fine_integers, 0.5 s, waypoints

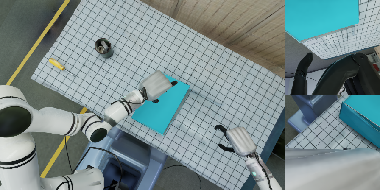R 369 -307 192, -37 44 -82, 77 64 0, 64, tips -23 85 127, -37 137 142, -31 78 85, -43 79 67, -60 77 59. L 432 4 268, -5 -60 -80, 93 -31 17, 84, tips 14 78 136, 27 148 147, 30 81 88, 41 81 70, 55 84 57. Camera 346 61 905, 6 3 -100, 45 -90 0
36916,-30728,19189,-10921,-23221,-3404,6418,-2259,8517,12710,-3680,13664,14195,-3130,7792,8479,-4317,7920,6697,-6041,7707,5930,43206,364,26779,21455,14508,-5419,8416,1437,7822,13584,2655,14826,14707,3021,8082,8782,4086,8084,6983,5491,8372,5673

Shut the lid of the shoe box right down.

done
